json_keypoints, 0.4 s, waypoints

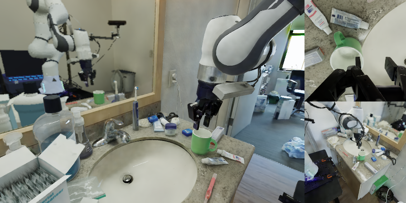R 484 -41 147, 6 -4 -100, 26 97 -3, 45. Camera 239 441 409, 68 -65 -33, -68 -73 4
{"arm": {"points": [477.8, -36.3, 266.6, 476.0, -72.9, 147.7, 492.9, -9.8, 146.0]}}

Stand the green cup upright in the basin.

{"arm": {"points": [510.8, -56.9, 230.8, 504.1, -92.6, 111.8, 514.8, -28.0, 109.9]}}
